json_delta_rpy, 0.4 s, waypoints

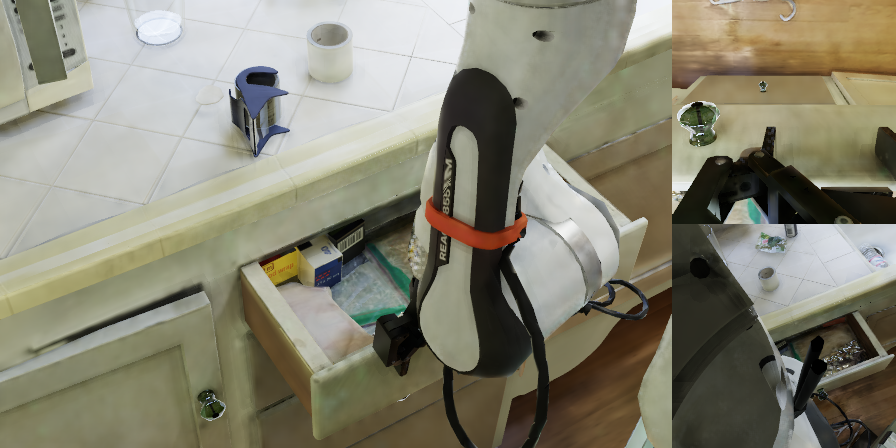R 302 -118 -117, 10 -5 -99, 45 89 0, 75. Camera 40 468 757, 37 -57 -73, -84 -55 0

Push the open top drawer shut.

{"arm": {"position": {"x": 68.3, "y": -35.8, "z": -6.6}, "rotation": {"roll": -4.3, "pitch": -7.7, "yaw": 0.0}}}
